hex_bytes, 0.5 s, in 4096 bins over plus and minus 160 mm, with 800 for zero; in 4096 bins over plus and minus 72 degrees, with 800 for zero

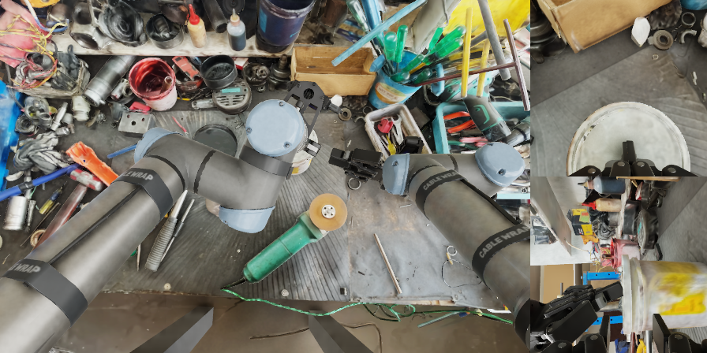R 159 679 228, -92 10 37, 8 99 -6, 41. L 68 672 270, 19 93 32, 86 1 -52, 0. Camera 793, 0 97 26, 100 0 0

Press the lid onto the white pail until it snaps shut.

7FE8048008008008008B774F70757F8007FC7FD89F
